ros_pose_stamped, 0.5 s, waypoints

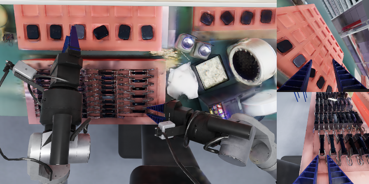R 147 53 116, 1 81 -58, 100 -1 1, 22. L 389 268 237, 88 6 -47, 43 -53 73, 51. Camera 368 92 788, -22 0 -97, 1 -100 0
right_pose: {position: {x: 0.1468, y: 0.0535, z: 0.1161}, orientation: {x: -0.630, y: -0.629, z: -0.327, w: 0.318}}
right_gripper: {position: 0.0222}
left_pose: {position: {x: 0.3889, y: 0.2676, z: 0.2371}, orientation: {x: 0.741, y: 0.430, z: 0.463, w: 0.226}}
left_gripper: {position: 0.0508}

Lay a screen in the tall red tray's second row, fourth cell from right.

right_pose: {position: {x: 0.1449, y: 0.0542, z: 0.1144}, orientation: {x: -0.633, y: -0.626, z: -0.326, w: 0.319}}
right_gripper: {position: 0.0040}
left_pose: {position: {x: 0.3889, y: 0.2676, z: 0.2372}, orientation: {x: 0.742, y: 0.429, z: 0.463, w: 0.226}}
left_gripper: {position: 0.0505}
